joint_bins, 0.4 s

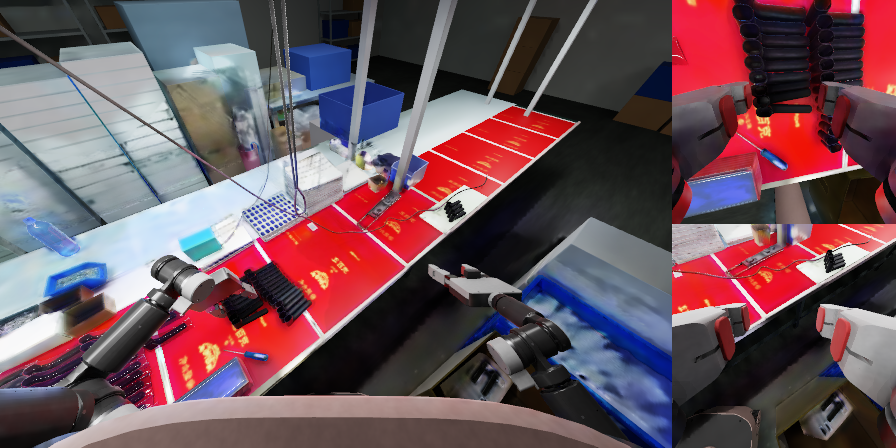R joints -108 91 -111 111 -27 -48 -154, 543 -415 202, 76 -1 -65, -1 -100 -1, 105. L joints -100 -91 117 -87 2 83 -61, 457 377 94, 23 -1 -97, 51 -85 14, 106. Torso joints 235. Base. Camera 79 2 940, 69 0 -73, 0 -100 0

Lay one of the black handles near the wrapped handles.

128 128 128 128 128 128 128 255 112 129 138 133 100 176 91 255 128 128 128 128
